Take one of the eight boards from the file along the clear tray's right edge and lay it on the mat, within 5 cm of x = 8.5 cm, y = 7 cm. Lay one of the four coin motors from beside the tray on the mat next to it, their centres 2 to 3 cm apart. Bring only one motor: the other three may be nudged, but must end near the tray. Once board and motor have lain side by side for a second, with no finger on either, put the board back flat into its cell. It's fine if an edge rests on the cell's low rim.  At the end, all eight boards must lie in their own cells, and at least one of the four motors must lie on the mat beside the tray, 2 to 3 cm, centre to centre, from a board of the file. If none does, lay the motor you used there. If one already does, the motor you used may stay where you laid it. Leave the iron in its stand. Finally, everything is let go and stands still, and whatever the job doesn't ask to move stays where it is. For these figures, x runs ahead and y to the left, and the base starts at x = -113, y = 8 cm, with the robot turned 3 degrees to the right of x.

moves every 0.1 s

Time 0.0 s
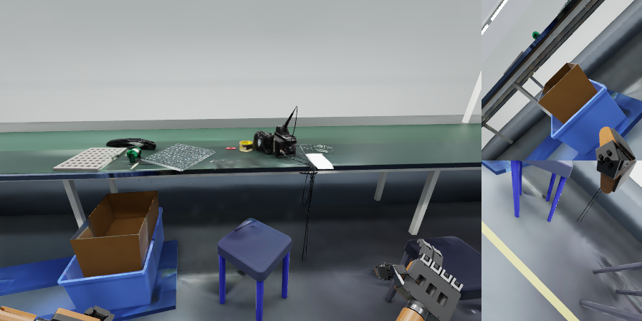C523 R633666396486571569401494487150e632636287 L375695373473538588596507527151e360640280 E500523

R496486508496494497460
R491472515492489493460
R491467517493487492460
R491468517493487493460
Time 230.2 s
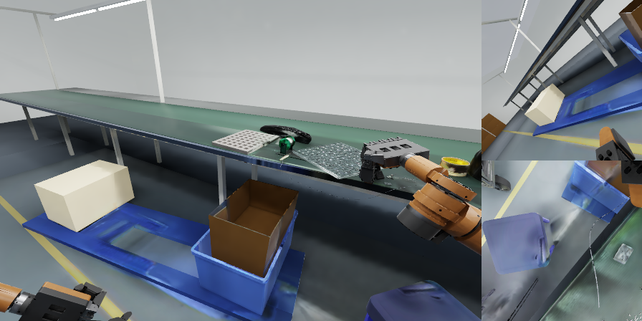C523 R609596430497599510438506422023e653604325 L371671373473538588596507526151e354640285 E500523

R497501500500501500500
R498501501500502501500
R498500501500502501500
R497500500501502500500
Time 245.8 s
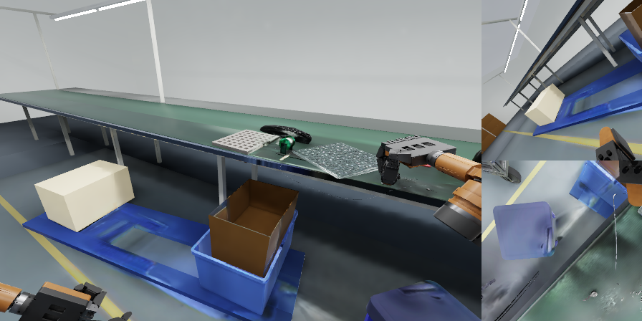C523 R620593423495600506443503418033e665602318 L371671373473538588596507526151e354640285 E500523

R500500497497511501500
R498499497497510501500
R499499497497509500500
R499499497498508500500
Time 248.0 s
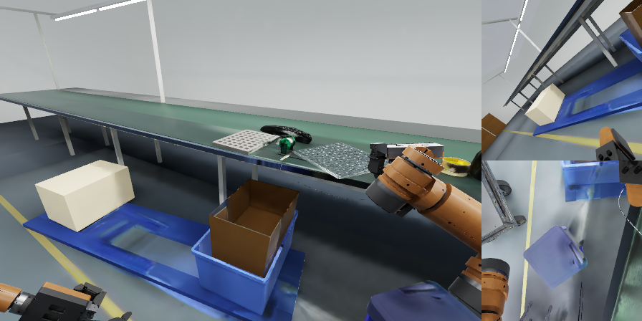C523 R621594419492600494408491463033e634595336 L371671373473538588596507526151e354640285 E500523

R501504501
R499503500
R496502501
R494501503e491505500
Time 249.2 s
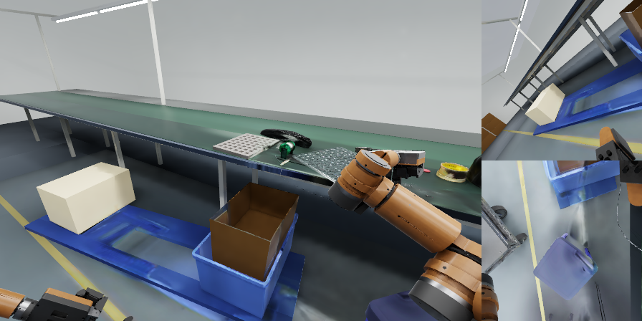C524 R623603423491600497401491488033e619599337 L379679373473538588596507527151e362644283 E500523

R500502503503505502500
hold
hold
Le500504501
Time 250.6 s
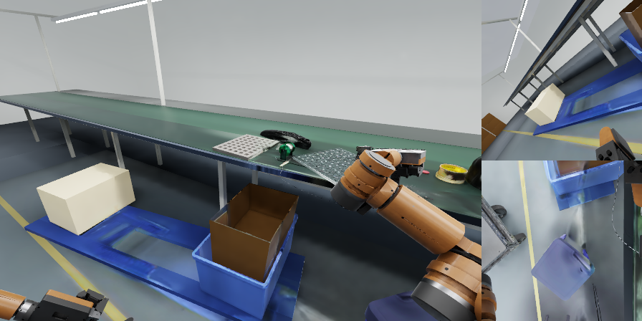C523 R618597421492600498402491481013e618597334 L375676370473538588596507527151e358640280 E500523

R501498501501485500500 L500502500
R502498500500484500500
R502498500501483500500
R501499501501484500520
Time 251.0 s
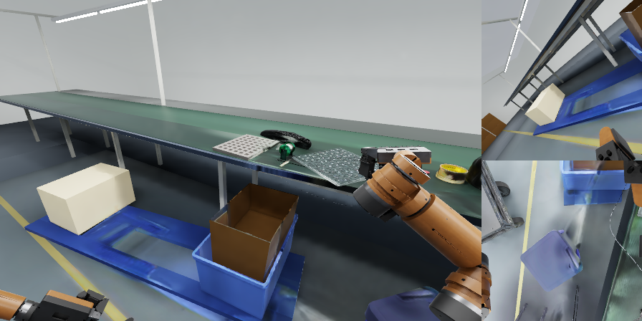C523 R619597421493600497410492457020e628603331 L375676370473538588596507527151e358640280 E500523

R501499501500484500520
R502499501501484500506
R502499501501484500500
R502500501500484500500
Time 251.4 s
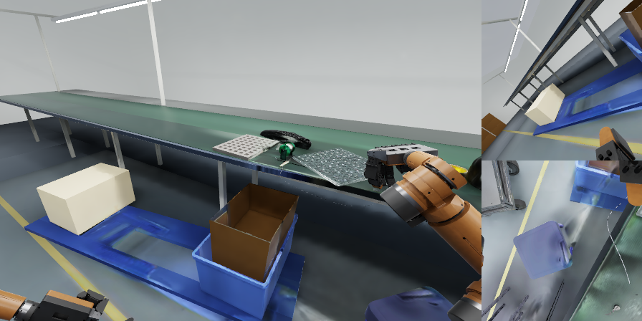C523 R619597422494600495424493435033e639607327 L375677370473538588596507527151e358640279 E500523

R503500501501484500500
R503501501501484500500
R502502501500484500500
R502501500500492500500e530492493
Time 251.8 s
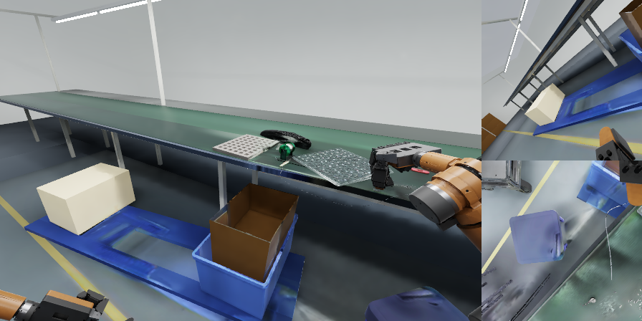C523 R619597422495600495441493420033e650608323 L375677370473538588596507527151e358640279 E500523

R502500500501493500500e532488493
R504501501501489498500
R503501501500490500500
R502501501500491500500e529485492
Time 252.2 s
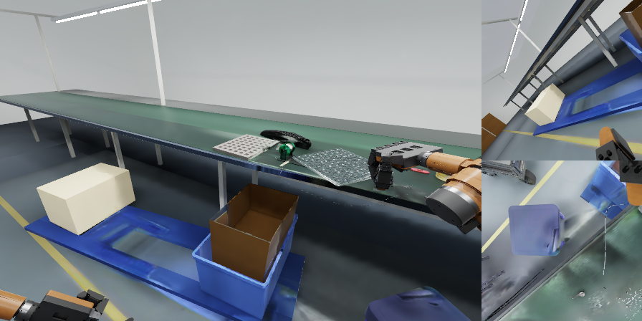C523 R619598423496600495454494412033e660605320 L375677370473538588596507527151e358640279 E500523

R502502501500491500500e533481490
R504503501500491499500
R503501501500494499500
R502500500500496500500e518484494
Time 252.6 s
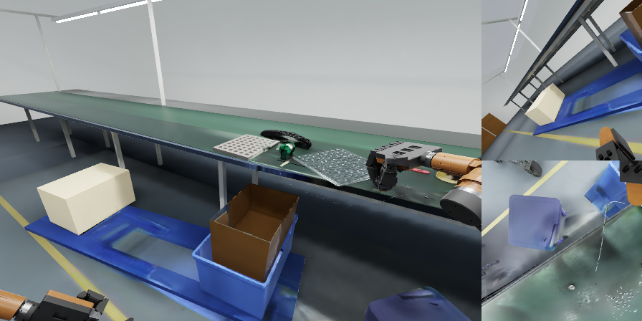C523 R619599423497600495465494407033e670599317 L375677370473538588596507527151e358640279 E500523

R501501500500495500500e522481492
R504503501500495498500
R501502501500495500500
Re509490496
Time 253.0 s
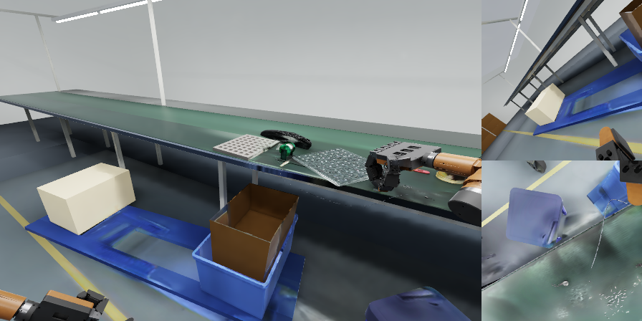C523 R620599423497600495471494404033e676594315 L375677370473538588596507527151e358640279 E500523

Re507491497
R502500500
hold
hold
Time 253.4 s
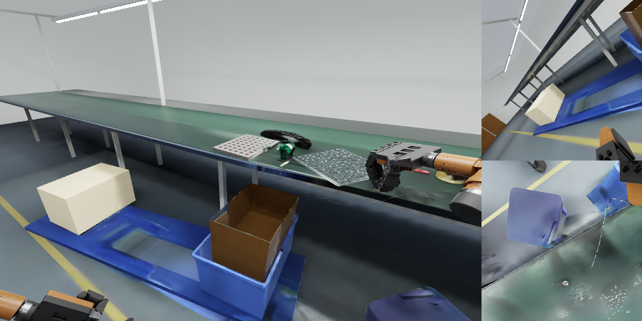C523 R620600423498600495471494404033e677592314 L375677370473538588596507527151e358640279 E500523

hold
hold
R501500500
R501501500
R501501501
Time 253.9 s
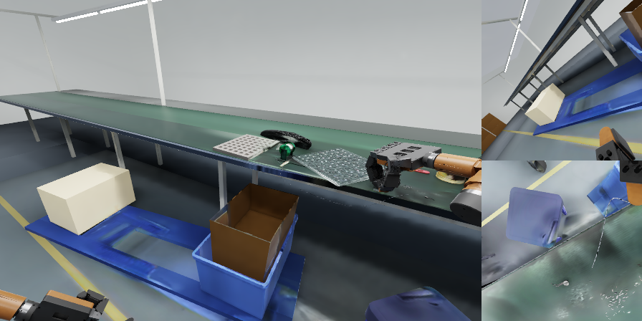C523 R620600423498600495471494404033e678592314 L375677370473538588596507527151e358640279 E500523

R501501501e508489497
R500501500e509487496
R502502500
R500500500
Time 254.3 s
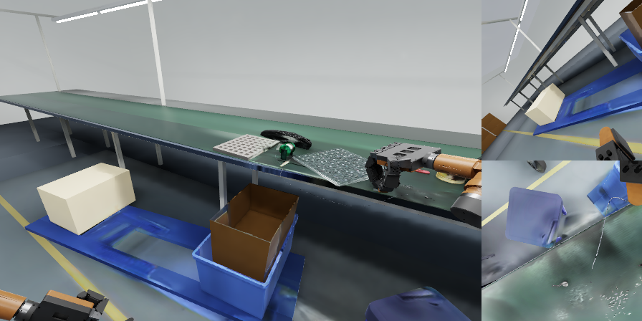C523 R620600423498600495471494404033e680589313 L375677370473538588596507527151e358640279 E500523

R500500500
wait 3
R500499500
R501499499
R502499498
R501499498e506492497
R500499498e506492497
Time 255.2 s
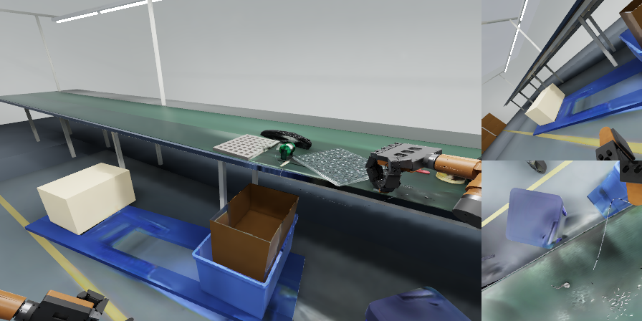C523 R620600422497600495471494404033e681588312 L375677370473538588596507527151e358640279 E500523

R502500498
hold
R500499499
R499499498
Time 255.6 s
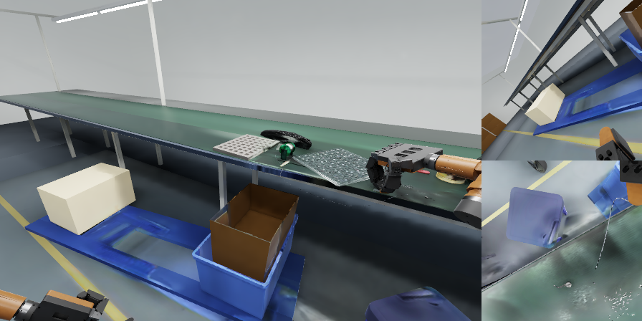C523 R620600422498600495471494404033e681587312 L375677370473538588596507527151e358640279 E500523

R499499498
R499499498
R499500498
R499500498
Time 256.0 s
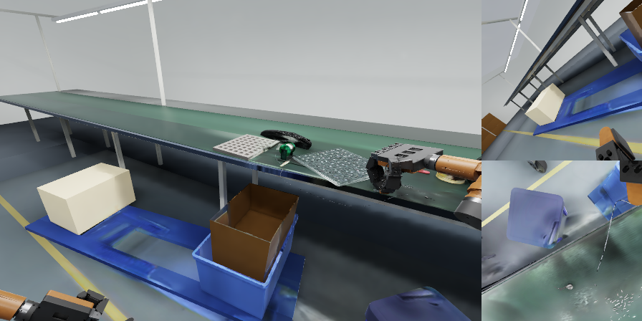C523 R620600421498600495471494404033e682587311 L375677370473538588596507527151e358640279 E500523

R499499498
R499499498
R499499498
hold
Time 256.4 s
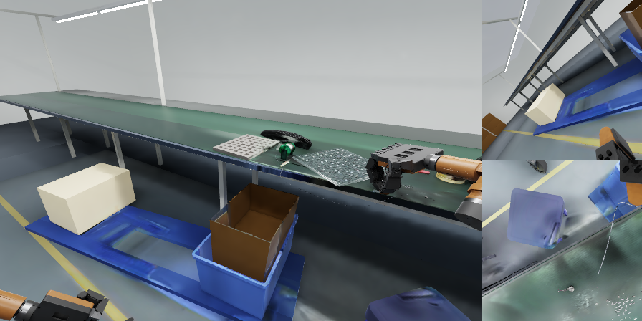C523 R620600420498600495471494404033e682587311 L375677370473538588596507527151e358640279 E500523

hold
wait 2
R501498500
R501496501
R501495501507502502500
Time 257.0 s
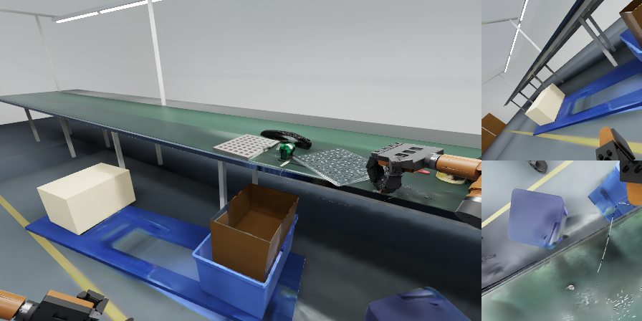C523 R620599421497600497471497404033e681589310 L375677370473538588596507527151e358640279 E500523

R501495500513504504500
R501500498513504504489
R500500499514504504489
R500501498513504505500
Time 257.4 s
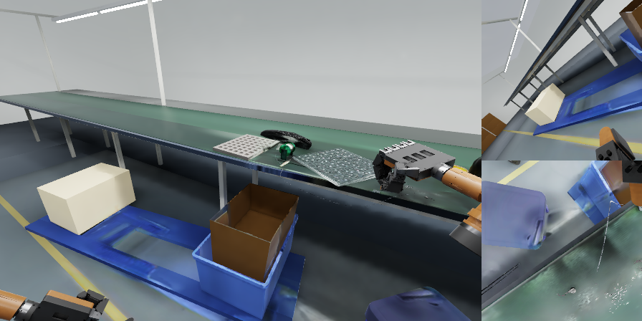C523 R620597421492598520464516408021e674609303 L375677370473538588596507527151e358640279 E500523

R500501498513504505500
R500501499514505505500
R500501499513505506500
R499502499513504506500e434540479
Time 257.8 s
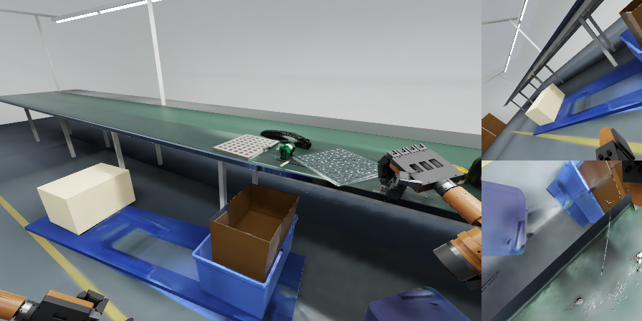C523 R621596420488590542457533416022e652629294 L375677370473538588596507527151e358640279 E500523

R500502499513504505500
R499503499514505506500
R499503499514505506500
R498505500507502505500
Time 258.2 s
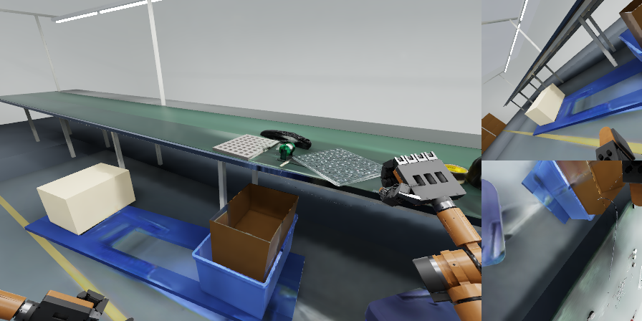C523 R621597420486579560449546427022e622638288 L375677370473538588596507527151e358640279 E500523

R499504500
R500502500
R500502500
R500502500
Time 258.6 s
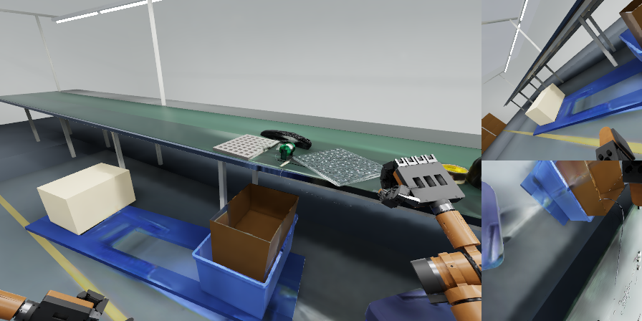C523 R621598420485579560449545427022e620638287 L375677370473538588596507527151e358640279 E500523

R500502500
R500502500
hold
R500501500
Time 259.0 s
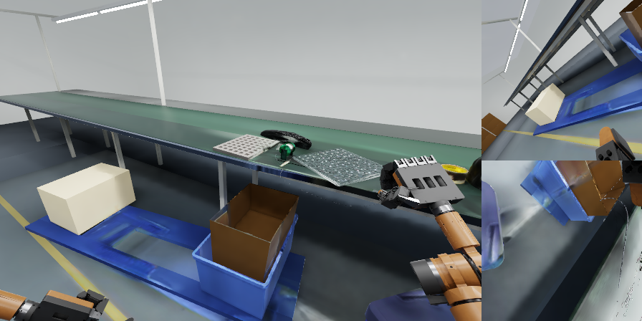C523 R621599420485579560449545427022e619638287 L375677370473538588596507527151e358640279 E500523

R500502500e493499502
R500502500e493499502
R501502501
R500502500
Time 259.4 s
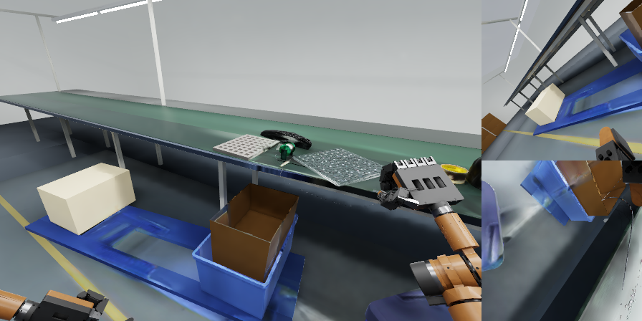C523 R621600420485579560449545427022e617638287 L375677370473538588596507527151e358640279 E500523

hold
hold
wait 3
R499501502499500497500
R499502503499500495500
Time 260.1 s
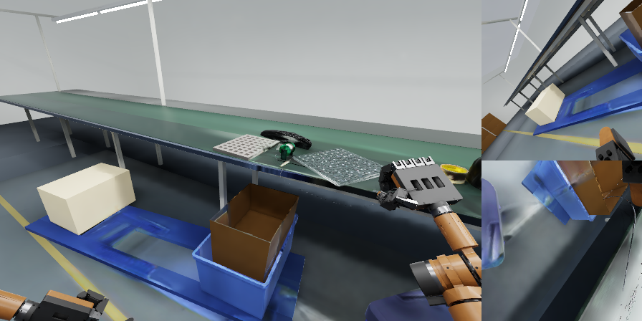C523 R620601420487579559450546427022e618638287 L375677370473538588596507527151e358640280 E500523

R498502503
R497501504
R497500504
R497500503
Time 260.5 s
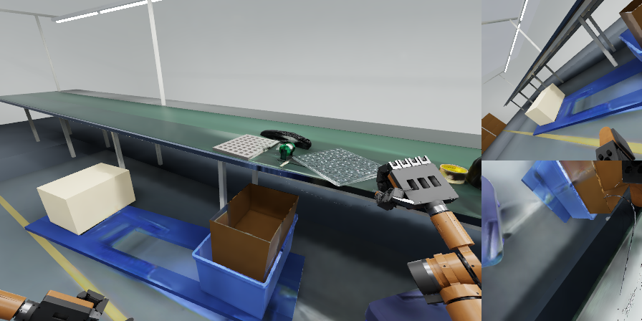C523 R619601422488580559451547427021e618638288 L375677370473538588596507527151e358640280 E500523

R498500502
R499499501
R498499502500500500495
R497498502500500500495
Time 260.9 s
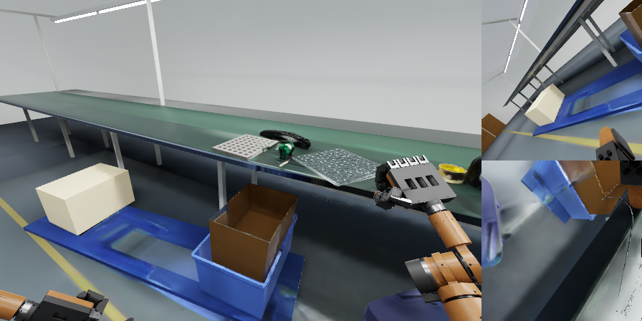C523 R618601423488580559451547427017e617637289 L375677370473538588596507527151e358640280 E500523

R498499501
R498499500e494499501
R499495500e497499502
R501492501
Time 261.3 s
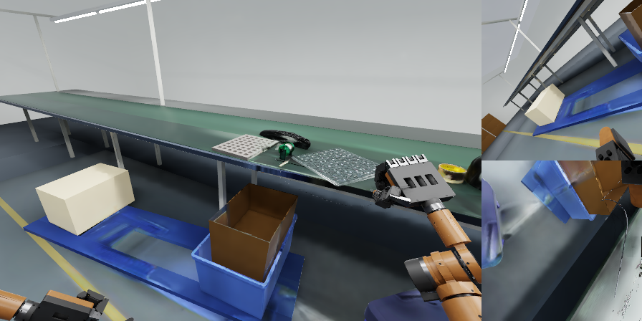C523 R618600423488580559451547427016e616637290 L375677370473538588596507527151e358640279 E500523

R500489503
R499487505
R497490508497503500500
R496494510494506501500
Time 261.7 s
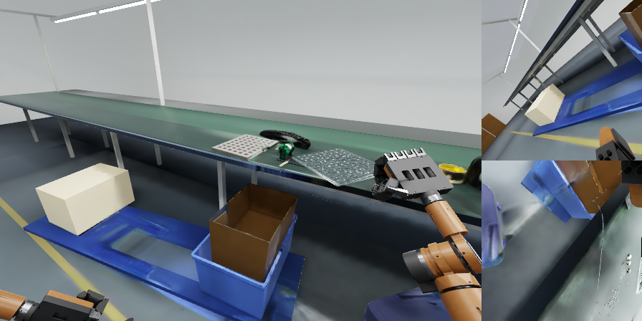C523 R617596426489582556448544427016e617636294 L375677370473538588596507527151e358640279 E500523

R494495511494507501500
R494497512493507501500
R494497510493506501500
R495497510494506500500
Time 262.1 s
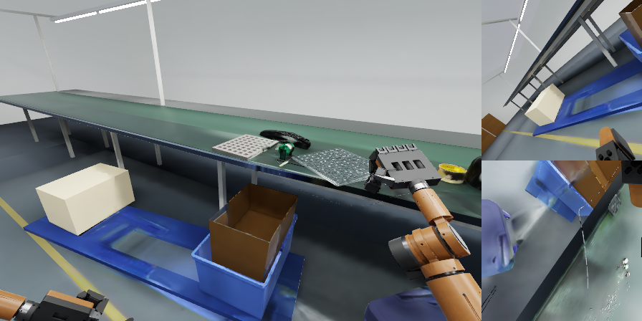C523 R615596430494588548439535428016e616633299 L375677370473538588596507527151e358640279 E500523

R494498511494506501500
R494498511494505501500
R496498508496504500500e507493513
R496498507496504500500e508493513
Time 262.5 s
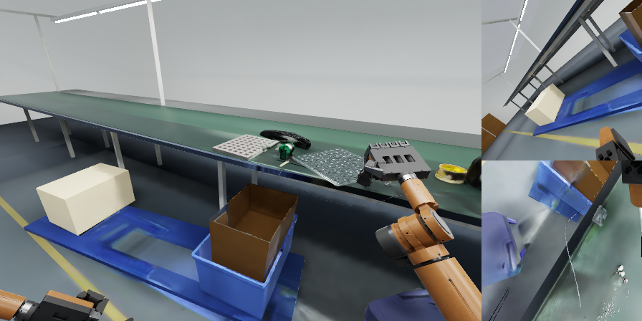C523 R613596434496591541434528431016e615629306 L375677370473538588596507527151e358640279 E500523

R497500508496504500500
R496498508496504501500
R497499508496504501500
R496499507497503501500e506491512
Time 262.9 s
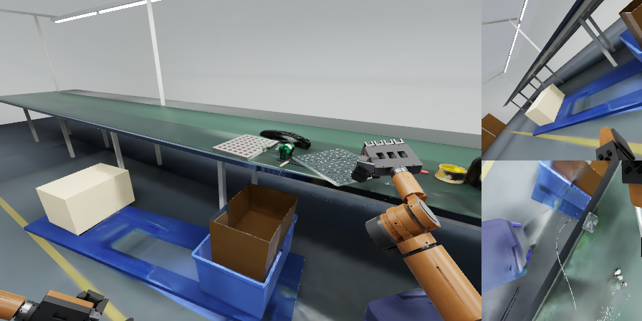C523 R612596438497593535429523433016e613625311 L375677370473538588596507527151e358640279 E500523

R498499504e512494509
R500499504498502499500
R498500504496503500500
R497499504497503500500
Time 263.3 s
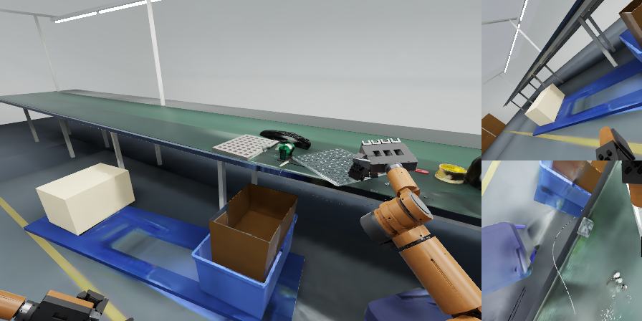C523 R611596440498595531427520435016e615623315 L375677370473538588596507527151e358640279 E500523

R497499505498503500500e506492509
R498500504498502500500e509492509
R500499503498502500500
R499500503498502501500
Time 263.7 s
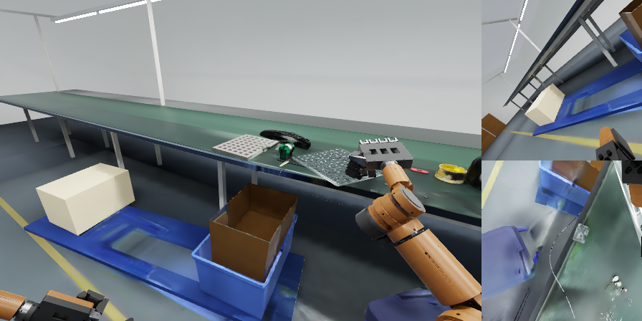C523 R611596441499596528424517437016e616620318 L375677370473538588596507527151e358640279 E500523

R498499503498502500500
R499499503e506494507
R499499502e510496505
R501500501499501500500
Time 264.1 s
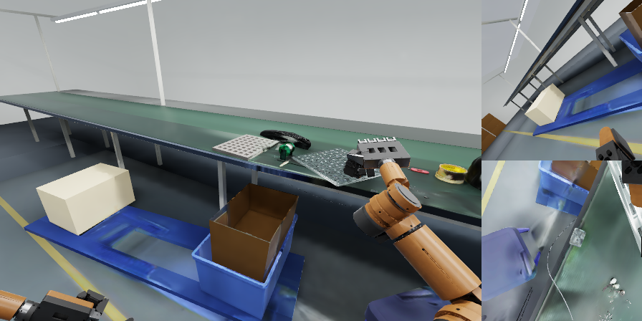C523 R610596442499596526423516438016e617618320 L375677370473538588596507527151e358640279 E500523

R499500501498501500500
R499500502498501500500
R499500502
R499500502499502500500e506494505
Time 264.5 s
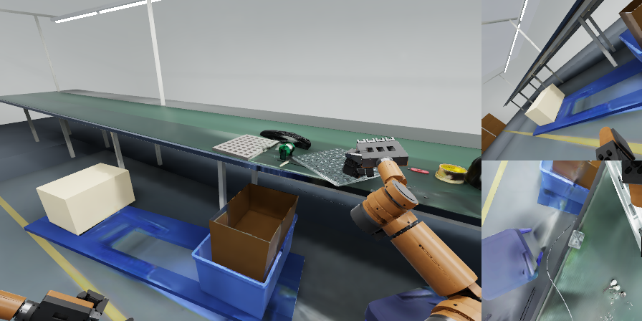C523 R610597443499597524422514439016e616616321 L375677370473538588596507527151e358640279 E500523

R499500502e507493506
R500499502499501500500
R499500502498501501500
R499499502499501500500
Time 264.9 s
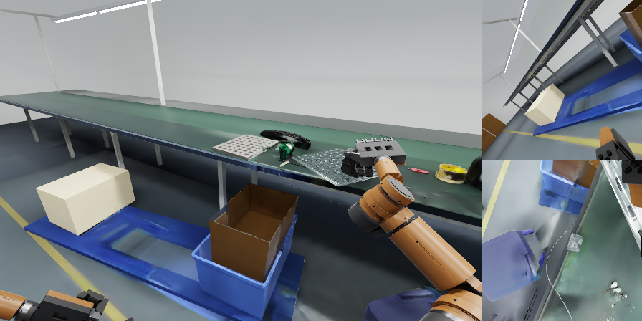C523 R610597444499598522421513440016e617614323 L375677370473538588596507527151e358640279 E500523

R499499502499501500500
hold
Re505498502
Re505499501
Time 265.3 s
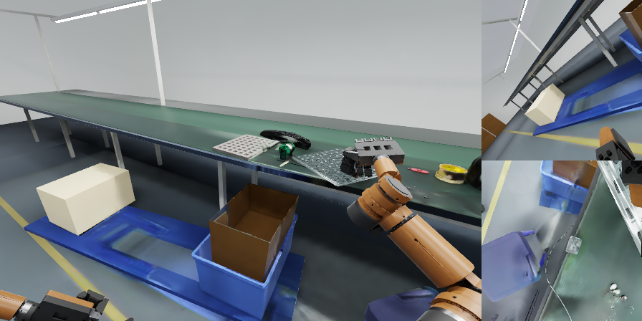C523 R609597444499598521420512441016e617613324 L375677370473538588596507527151e358640279 E500523

hold
hold
hold
hold
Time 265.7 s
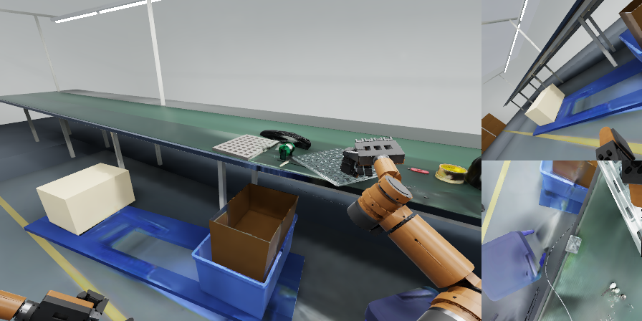C523 R609597444499598521420512441016e617613324 L375677370473538588596507527151e358640279 E500523

hold
hold
R502499494503498496519
R504499489506495493519
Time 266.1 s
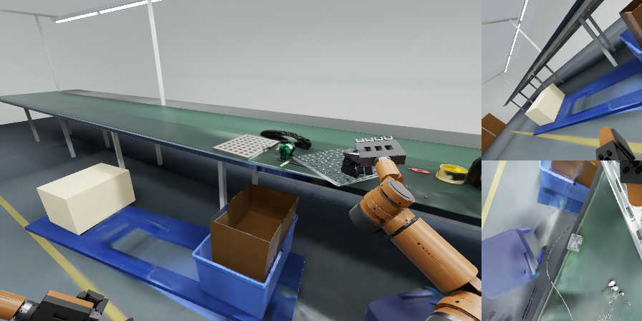C523 R610596443503597525422517439032e619615322 L375677370473538588596507527151e358640279 E500523

R504500489505495493505
R504500488505495493500
R504499487506494492500
R504500489505495493500
